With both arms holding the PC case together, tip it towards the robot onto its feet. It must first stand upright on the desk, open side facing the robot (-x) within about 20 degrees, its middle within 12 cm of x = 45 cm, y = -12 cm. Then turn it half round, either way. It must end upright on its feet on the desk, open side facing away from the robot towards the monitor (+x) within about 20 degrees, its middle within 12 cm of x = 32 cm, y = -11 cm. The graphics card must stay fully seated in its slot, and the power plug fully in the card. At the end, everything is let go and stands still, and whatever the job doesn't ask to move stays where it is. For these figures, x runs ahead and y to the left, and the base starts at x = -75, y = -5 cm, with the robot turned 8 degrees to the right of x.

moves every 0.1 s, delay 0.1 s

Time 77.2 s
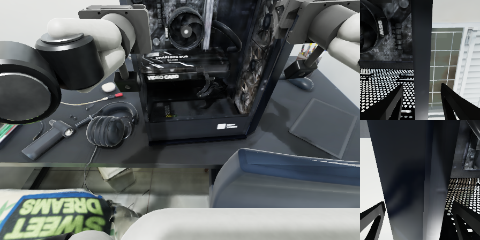C546 R559525352487495599401501487080e622551241 L475528345503509600400500503044e411550241

R508510485496503500500 L498498482495504500500
R507508484496503500500 L500498483493504501500
R506501485495503500500 L490493485494498498500
R506504490491503499500 L476491490495490495500
R505500493488504499460 L467493493495485494500
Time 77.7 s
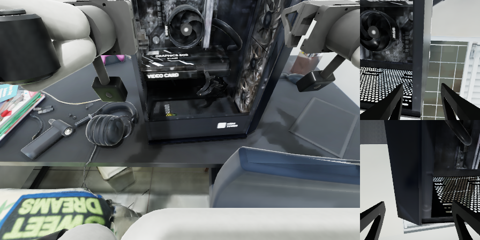C546 R556526346487507599401499487080e618551237 L468526339502523597400505501044e409551236

R504492493488504499460 L464490494496484493500
R501492495485503498460 L466490496494484492540
R500493496484502498460 L469491497493485492540e497500511
R499492497484502498471 L475490508491489492532e494492522
R498494498484502497488 L482487516491493493513
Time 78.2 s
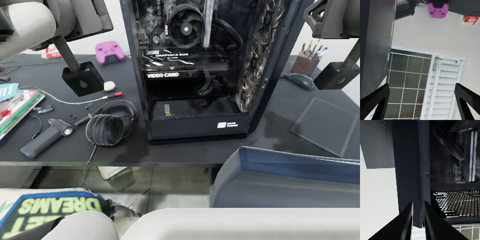C546 R556523342489534594401496490000e618544245 L451524339483539590405519474085e409549239

R497495500486502497500 L485485525490495492505
R497497501487502497500 L490491531488497493500
R498498502490502497500e501477514 L494494527491498495500
R497497502490502497500e500474513 L497492528491498495500
R495491499491502497500 L498494532489498493500
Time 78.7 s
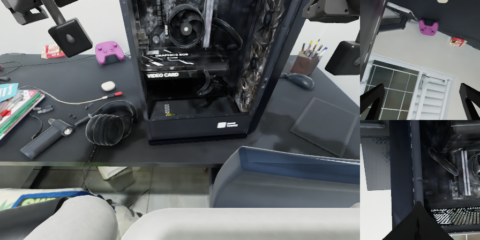C546 R553525342490557582400496491000e618533255 L445521352485558580411526464089e408538252

R497487500493502498500 L498493529491498495500
R497498502490502497500 L503493528491497495500
R495500501488502497500 L504494532489496493500
R496497502492502497500 L503494528491497495500
R496497502493502497500 L506493526492498496500
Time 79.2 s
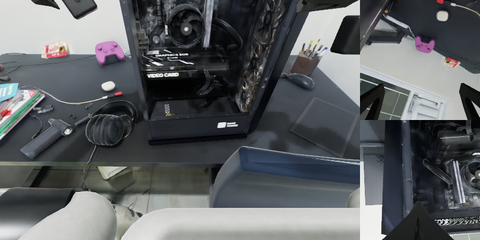C546 R548520341491569572400494492000e616523261 L443520367490574567417531453089e412525265

R496499501491502497500 L505494531490497494500e520461526
R497498502492502497500 L504494529491497496500e520463523
R496498502493502496500 L509489528492499496500
R496499502492502496500e491475505 L511486531491499493500
R497499502493502497500e492477502 L506493527492498495500
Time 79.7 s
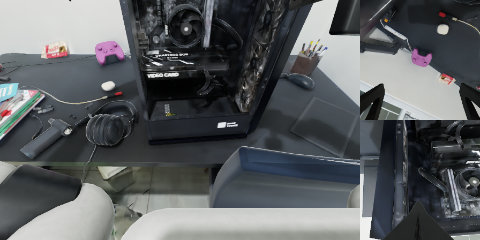C546 R545521341493580559400495495000e612515266 L443518382498586552425533442089e422511278

R494495500494501497500 L509498523490498496500
R489494500492501498500 L511499523487498494500
R490496505490502497500 L518501519488497495500
R489497506491502496500 L534506512489499496500e538496527
R491498506494501496500e481469502 L539508506491500498500e528492515
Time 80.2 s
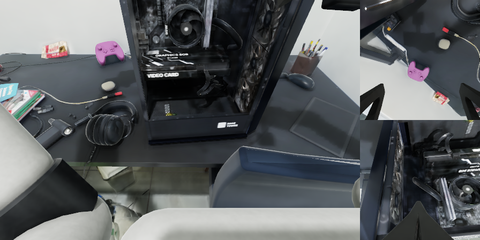C546 R538519341492588546400493496000e606504268 L449519391509594534433531433089e438506293

R495499505496501496500e483472497 L531503503495500500500
R495496503498500497500 L526499501497500499500
R495495502499500497500 L520501500497499499500
R499499504498501497500 L516502500497499500500e510493501
R501501504498501498500e490487497 L515501500
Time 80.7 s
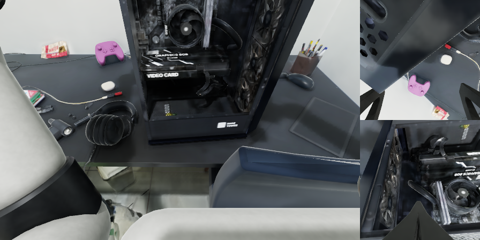C546 R535518342494591540400495496000e600495269 L459521392511595528435528429089e445504297

R501500504e491486495 L514499500
R501498503 L513498500500501500500
R501499502500500496500 L513499500
R502501503499501497500 L511500500499500500500
R503500504500501497500 L511500500e502511505
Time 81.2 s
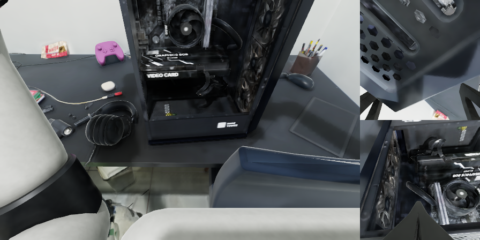C546 R534518343494592538400495496000e597491268 L464521393513595527435529429089e447503298

R503499503e493491496 L506502500e501510505
R504500503e494492495 L501504500
R504500501501501497500
R504501501501500497500
R504501502
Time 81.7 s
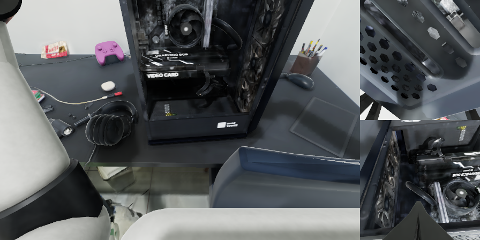C546 R534518343494592538400495497000e596489267 L466522393513596526435528429089e447505299

R504501502 L501498499
R503501501
R502501501
hold
hold
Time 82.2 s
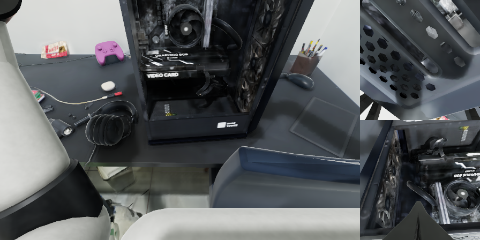C546 R534518344496592539400497496000e596488267 L466522393512596526435527429089e447505299

hold
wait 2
R501500501499501500500 L499501498
R502501503499502500500 L499501496499500500500
R502501506499503501500 L498501492499499500500
R502501507498504502500 L496501489
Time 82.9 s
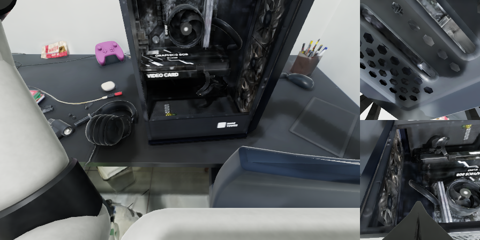C546 R535518345497592539400498498000e595488268 L465522391510596524435525428089e446503297

R503502509498505503500 L496499487500498499500e488482481
R502503509498504502500 L497498487e491483483
R502502507498504502500e494495500 L498497489499499500500
R502503507498503502500e494495500 L500498491
R502503508499503502500 L500500491
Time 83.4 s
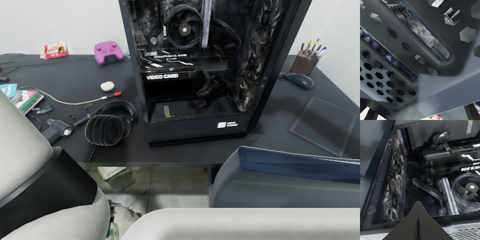C546 R536517347497593537400496503000e593486268 L463522387509597524439525425091e441498291

R501503508499503502500 L500501491
R501503508499504502500 L501502492499501500500
R501503507498504502500 L502502492
R502503508498504503500 L503502492e499492492 B500500505
R503503507499503502500 L505503494e501493494 B500500506
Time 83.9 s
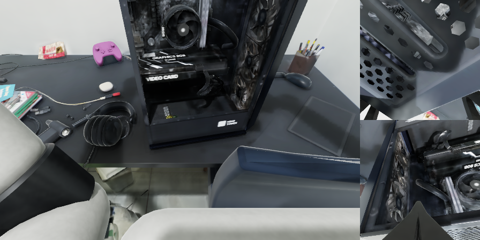C546 R537517349497593536400495505000e592485269 L461521384509597524440524424091e439496288

R501504505 L506501496
R500504503 L505503498
R499504503 L504503498
R499504503 L504503498
R499504503 L504503498
R499504503 L504503498
R499504503 L504503498
R499504503 L504503498
R499504503 L505503498
R499504503 L504503498
R499504503 L504503498
R499504503 L504503498
R502504506499504502500 L504503495499501499500
R505504509498506503500 L504503493
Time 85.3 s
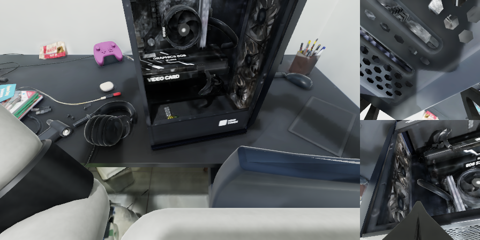C546 R537516350498593536400495506000e591485269 L461521383509597524440524424091e439495286

R509504513497509504500 L505504488498500500500
R512504516497511504500 L505505486
R511505515497511504500 L504505484498500500500
R508505513497511504500 L504505484
R506506512497511504500 L503505482499500499500
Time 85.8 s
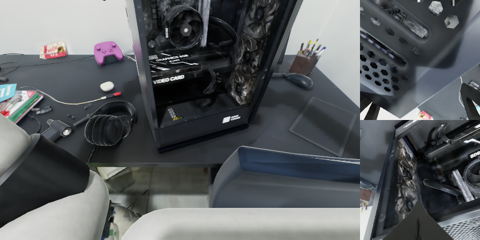C546 R541516354498594533402491519000e590485270 L461521378508597524443524421091e436492280

R505506512497512504500e493495501 L503506480e492492481
R504506513497514505500e491494501 L503507478499501498500e491492479
R502505515497515506500 L503507476499501497500
R500504517497516507500 L505508475499502495500
R499505518497516507500 L505509475499502494500
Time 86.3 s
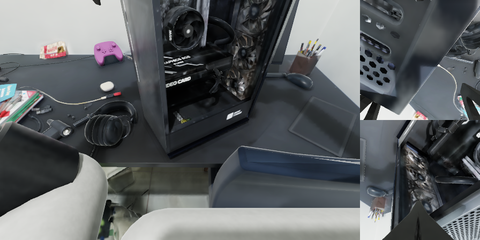C546 R544516359499595530409487539000e588483270 L461521370511596525445527421091e431489272

R500505521498516506500 L507509475499503494500
R500500500500500500500 L500500500500500500500 B500500500
R500500500500500500500 L500500500500500500500
R495501495 L500503499
R497501496 L502504495
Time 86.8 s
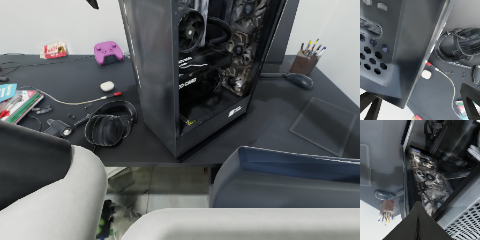C546 R546517362501596528413487547000e586482271 L462521364515596525446530421091e427491268

R497502497
R498500500 L501502500
R498500500 L501502500
R498500500 L501502500
R498503502500502502500 L502503498
R498505504499503503500 L503505496499501498500
R499509508498505504500 L505506492499502497500
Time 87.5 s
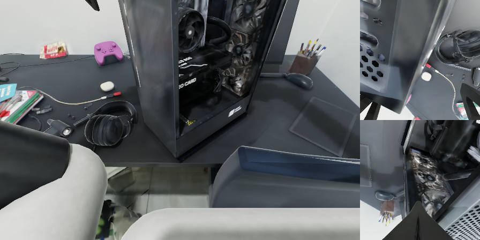C546 R545517361500596528414486548000e586482271 L462521364516595526447530421091e426492266

R499511512498507505500 L507507490499503497500
R500511515498508505500 L508508487498504498500
R501510515498508505500 L508508487498504498500e497500492
R502510518498507504500 L507508486498504498500e497500492
R503510519498507503500 L508507486499505498500
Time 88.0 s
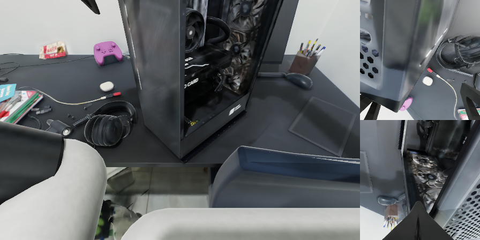C546 R546518366497596527420481557000e585483273 L463522361521594527447534422091e423493263

R502510520499507503500 L508507486499505498500
R500508518499506503500e498511516 L507507487499504498500
R500500500500500500500 L500500500500500500500
R500500500500500500500 L500500500500500500500 B500500500
R497502492
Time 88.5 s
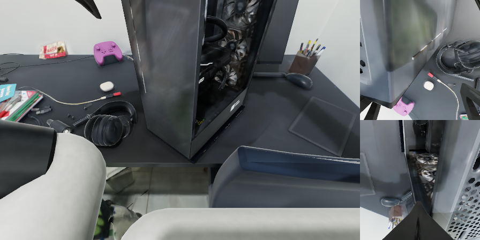C546 R547519369497597525423482561000e584484277 L464523358524594526446535423091e421494261

R498499497
R499501497
hold
Re497497498
Re497497499
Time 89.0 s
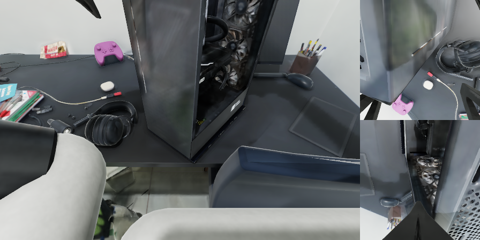C546 R547518368498597526423482561000e585484276 L464522358524593526446536424091e421494261

hold
R498502500
R498501500
R499501500
hold
